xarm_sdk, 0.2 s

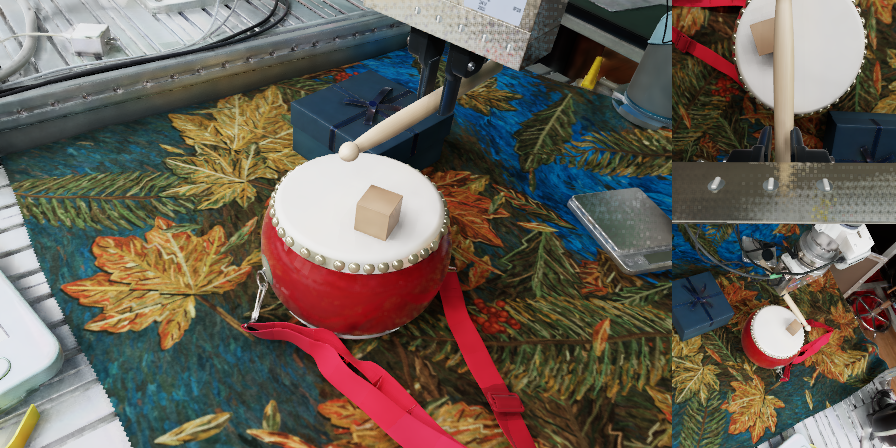R 524 19 205, 0 0 -100, 22 -98 0, 15. Camera 850 320 445, -45 -59 -67, -82 56 6
arm.set_servo_cartesian([523.5, 19.1, 204.9, -179.8, -0.1, 12.8])
arm.set_gripper_position(116)

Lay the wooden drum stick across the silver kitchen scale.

arm.set_servo_cartesian([420.5, 73.0, 164.2, -179.8, -0.1, 0.3])
arm.set_gripper_position(0)
